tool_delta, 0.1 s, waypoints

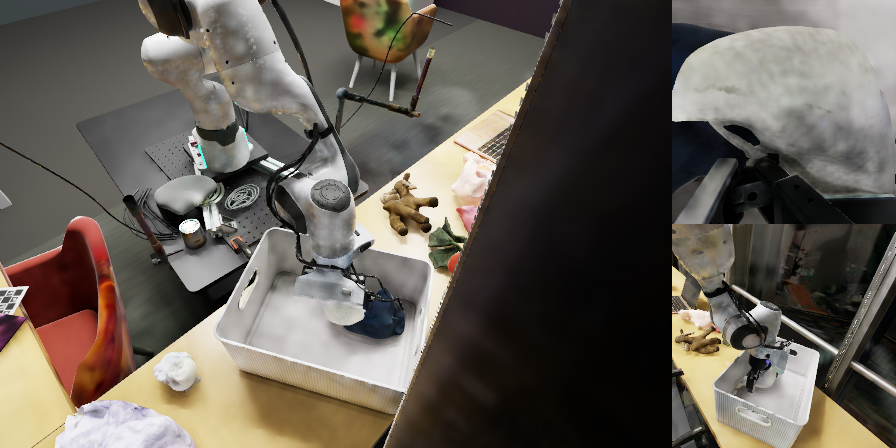R -4 790 480, 1 100 2, -99 1 17, 70. Camera 827, 0 74 67, 100 0 0

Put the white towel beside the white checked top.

R503501501499503500499
